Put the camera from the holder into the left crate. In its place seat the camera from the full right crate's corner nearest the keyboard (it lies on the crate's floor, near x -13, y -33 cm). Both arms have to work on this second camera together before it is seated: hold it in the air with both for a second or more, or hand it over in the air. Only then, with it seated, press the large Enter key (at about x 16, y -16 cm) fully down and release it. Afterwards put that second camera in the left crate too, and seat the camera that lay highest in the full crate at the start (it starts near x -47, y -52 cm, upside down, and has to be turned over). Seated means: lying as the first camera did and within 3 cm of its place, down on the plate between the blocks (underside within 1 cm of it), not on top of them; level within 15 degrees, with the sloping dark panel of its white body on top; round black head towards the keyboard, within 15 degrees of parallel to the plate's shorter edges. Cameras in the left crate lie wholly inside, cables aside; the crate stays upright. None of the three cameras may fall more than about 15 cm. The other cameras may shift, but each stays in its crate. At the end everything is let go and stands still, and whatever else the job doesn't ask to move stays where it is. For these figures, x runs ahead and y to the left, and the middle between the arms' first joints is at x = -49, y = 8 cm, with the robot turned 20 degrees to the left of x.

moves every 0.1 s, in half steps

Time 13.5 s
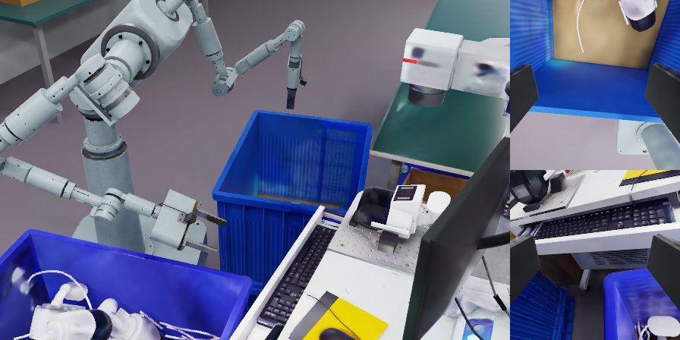C535 R475767549592539490476532408088e321704553 L534767755496600501489500401088e471743765

R499502494e501498494
R492512485503498506500e502492478
R493514467503496510500e504486455
R495514446501496512500e507480433
R497510428501496514500e514472414
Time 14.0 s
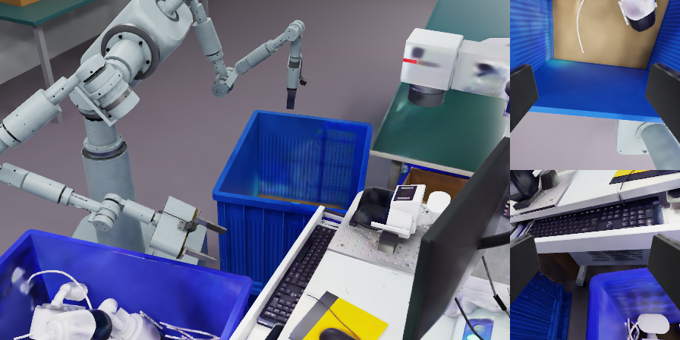C535 R475768539590544492476531408088e323701541 L534767755496600501489500401088e471743765

R503502413500494518500e524462395
R511492406502496520500e535454384
R524478401500496518500e548444375
R539462406500496518500e563436369
R554448414500498518500e579430369
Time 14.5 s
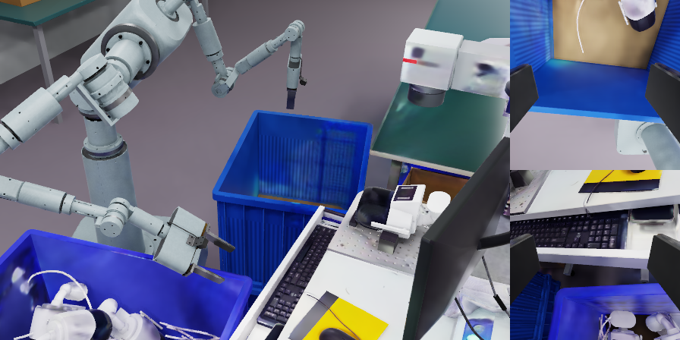C535 R483760513582558495475528407088e336687510 L534767755496600501489500401088e471743765

R571434431498498516500e596424376
R585422449497498514500e613418382
R596412472499500512500e624416397
R600408498501500512500e634416412
R601408524501498510500e644418429
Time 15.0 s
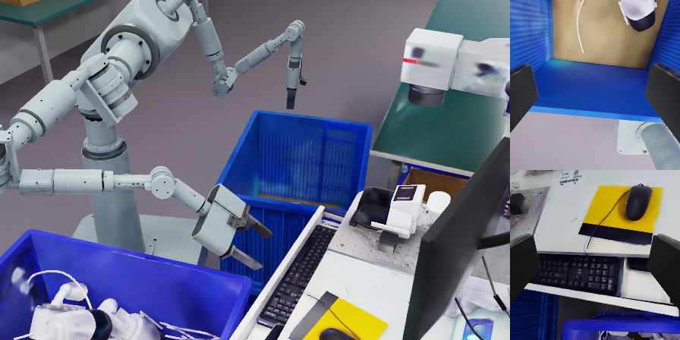C535 R508736505574567495471525408088e368666482 L534767755496600501489500401088e471743765

R599412548501498508500e645422447
R589420567503500508500e645430463
R578428581503498506500e641436480
R565442590503498506500e630444493
R555444587502500504500e619454502
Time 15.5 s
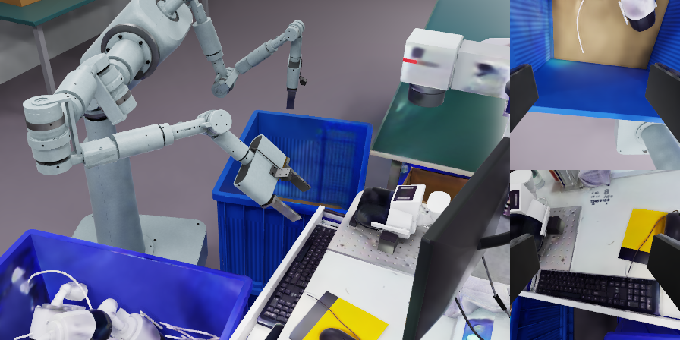C535 R530715526571570498471527408088e404648475 L534767755496600501489500401088e471743765

R540458582505498506500e599464508
R527470568e578472512
R517482551e557480510
R507494527e533490507
R501502508e510498503
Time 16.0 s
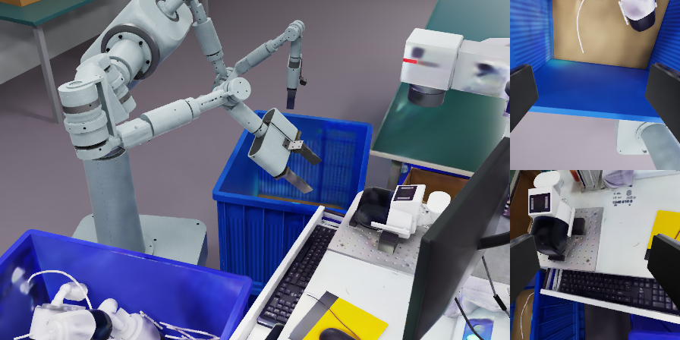C535 R536707540570571500472528408088e421642477 L534767755496600501489500401088e471743765

R498508498
R495508494
R495508494
R495508494
R497508494
R498506496
hold
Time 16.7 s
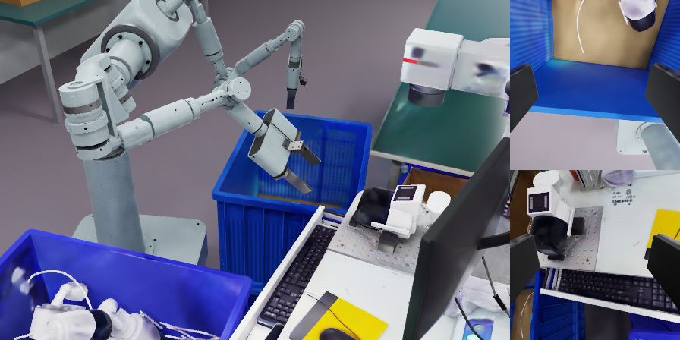C535 R536708540570572500471528408088e423642478 L534767755496600501489500401088e471743765

hold
R538520518494496505477
R576540539488494505477
R589548549486494505492
R592552555486494505500
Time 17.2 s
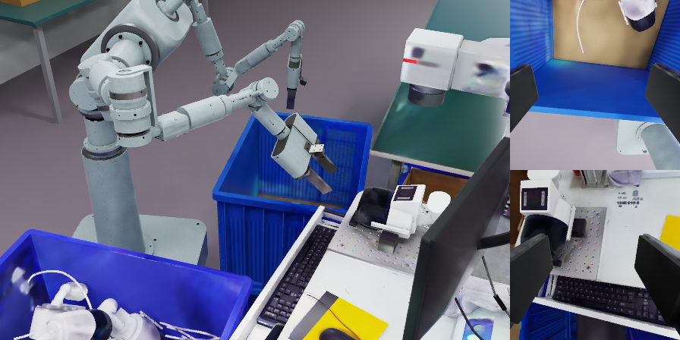C535 R551716547567574496473519406066e444640485 L534767755496600501489500401088e471743765

R592552557490496505500
R588554558492496505500
R588552560494498505523
R589552562498502504523
R589554562502502504507
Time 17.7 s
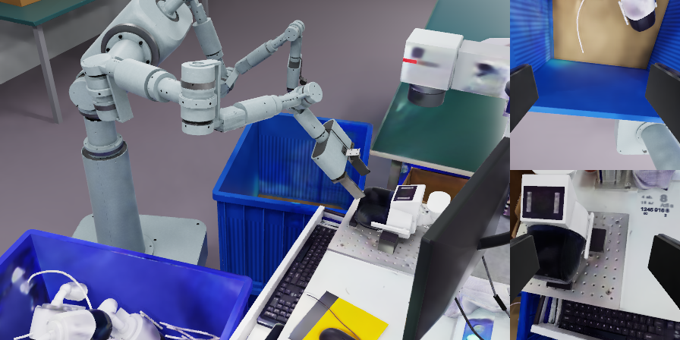C535 R576730562564576493472514405089e472645503 L534767755496600501489500401088e471743765

R587554562505502506500
R584554554505504506500
R579554550503504506500
R560548538
R543542528500504504500
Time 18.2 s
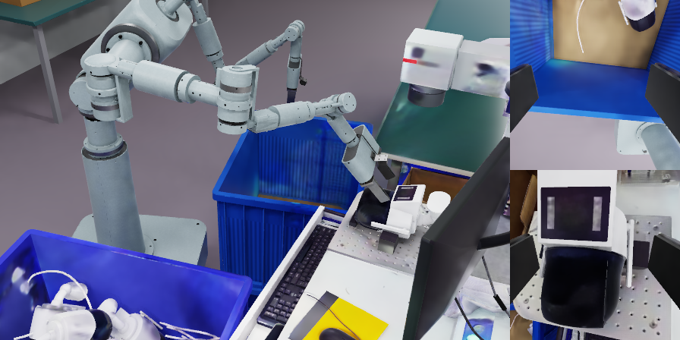C535 R595742575561579493470515406089e487654521 L534767755496600501489500401088e471743765

R530534519
R521526514498502502500
R511514507
R502504504
hold
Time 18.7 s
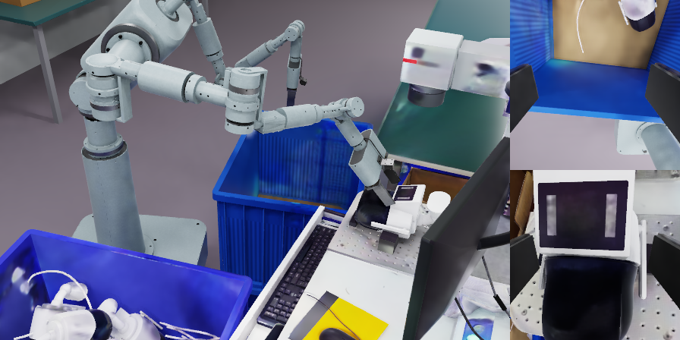C535 R600747577559580491467514407089e491659529 L534767755496600501489500401088e471743765

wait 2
R504500504
R511500507498498498500
R511504509
R509510507498502500500
R509506509
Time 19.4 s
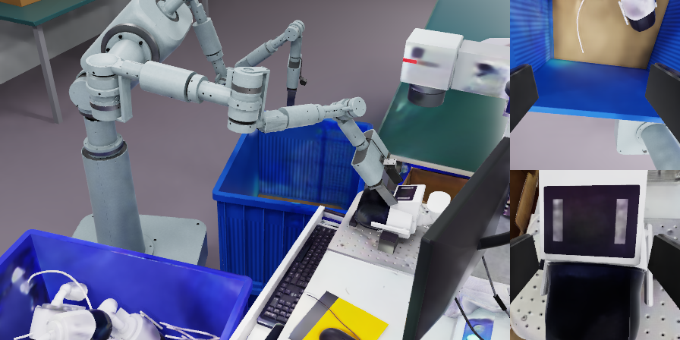C535 R603748578560580490467513406089e493660532 L534767755496600501489500401088e471743765

R508502515496500502500
R508502517488500505500
R508502521484502506500
R508502523484502506500
R508502521485500508500
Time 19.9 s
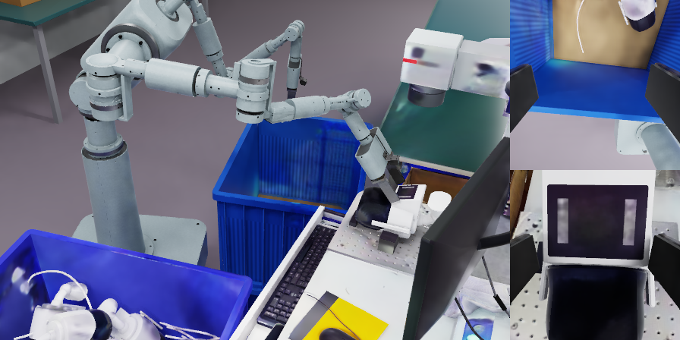C535 R605749581555581478465499406089e497660544 L534767755496600501489500401088e471743765

R505502514492500505500
R501500510
hold
hold
R502504502492504503500
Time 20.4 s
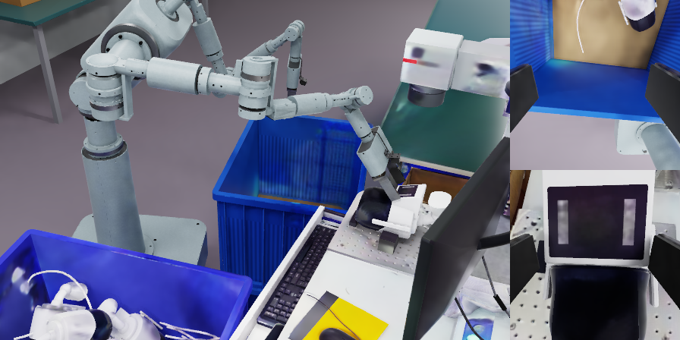C535 R605749582554581477465496406089e498660548 L534767755496600501489500401088e471743765

R502508504484508506500
R503508508488506503500
R503504506494504503500
R504510498
R509518493
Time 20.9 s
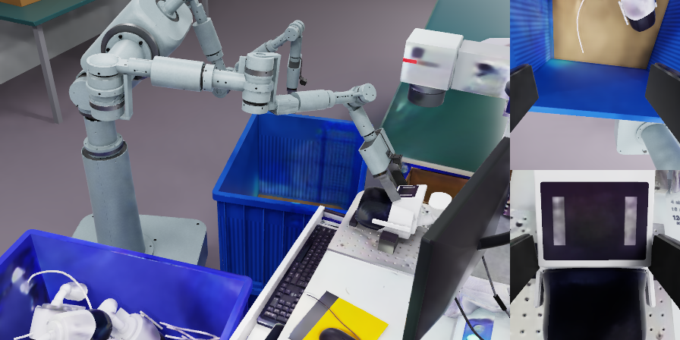C535 R607751581550580467460487409089e500662559 L534767755496600501489500401088e471743765

R509518489
R507516487
R505510493
R502506498
R500502500500500500472
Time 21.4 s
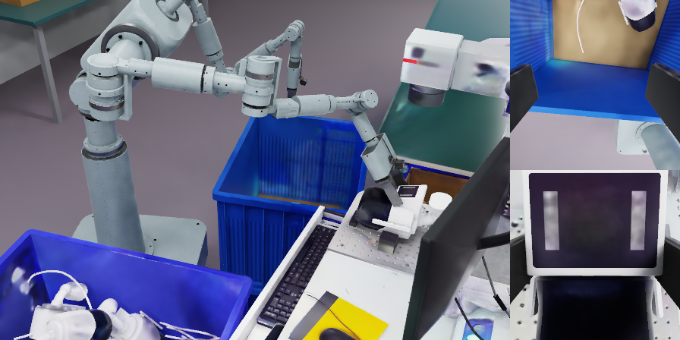C535 R608754580550580467460488409088e500665559 L534767755496600501489500401088e471743765

R500500500500500500472
R500498500500498500473
R500498500500498500473
R494482505500498500473
R487464509
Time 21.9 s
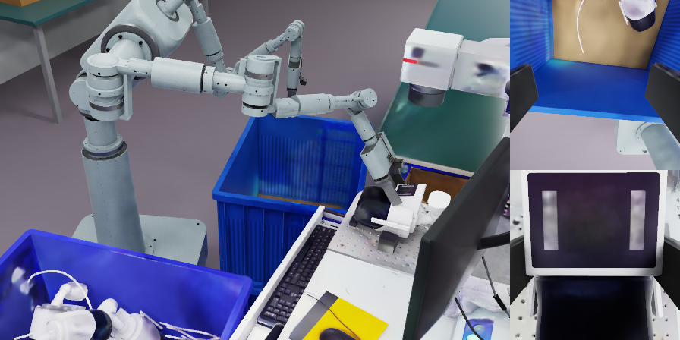C535 R607752582550581468462488409088e499663557 L534767755496600501489500401088e471743765

R476452517502494504490
R466446521503492506490
R447450529501488506490
R428460541501482508490
R415476551505480508490 L509500451495514492482
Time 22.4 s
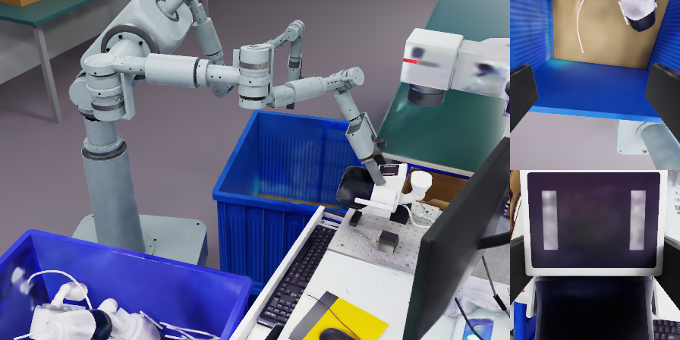C535 R592741591548585476473488404088e498653548 L535767753497600500487500401082e471743764

R407488557507478507490 L518498402489530487482
R405500558507476507490 L519498384486536485495
R405508560509474505490 L520496381488536481500
R405520560513474505490 L516496380488536481500e490506461
R407528559513476505490 L514494378486536483500e492504463
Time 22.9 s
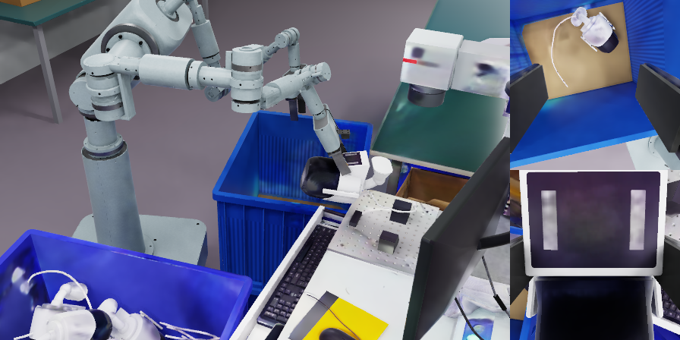C535 R568743606547588492494494400088e494650537 L540766725511599488458494409072e469745756

R407534557512478503490 L512494378486534483500
R407536557512478501490 L512492380488534481500
R405542556510478501490 L510492378488534481500
R407544554508478501490 L508492379488534481500
R415556553506476497490 L506492381488534479500
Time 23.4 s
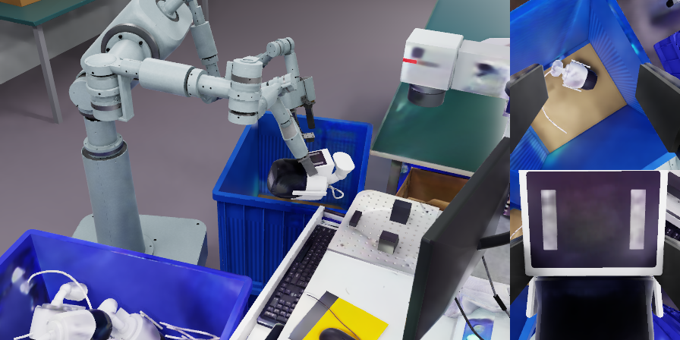C535 R541755623545588512517505402088e493656533 L544762688523592469427495432072e468745749

R423568552505476493490 L506490381488534479500e509496493
R432576547501476490490 L504490381490532479500e514492495
R442580546499476486490 L504490383490532479500
R458566538497478486490 L502490395490528481500
R465550530497480486490 L501490409492524483500
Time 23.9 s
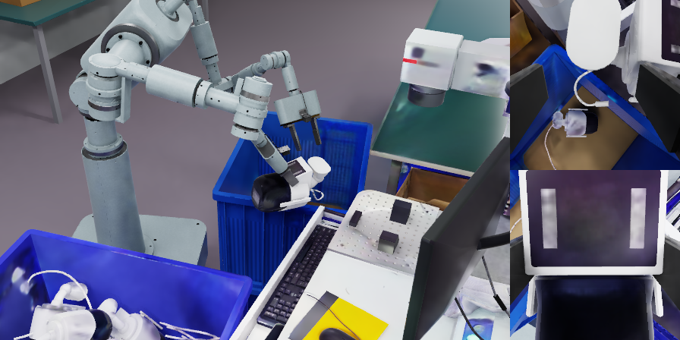C535 R527774635552583523538501408088e495669538 L545760657529583452410505456072e470744746

R479524516499488492490 L499496452497512492500
R490506503 L499500492
hold
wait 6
L507514493
L517530488500500498500
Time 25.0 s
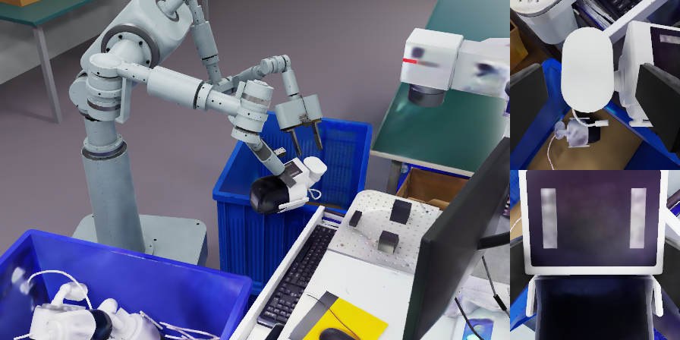C535 R525776636552582524541500409088e495672540 L546761653529582450409507459072e471743744

L519536488500498498500
L519536488
L515536484e505498506
L512536483e507498505
L514536481
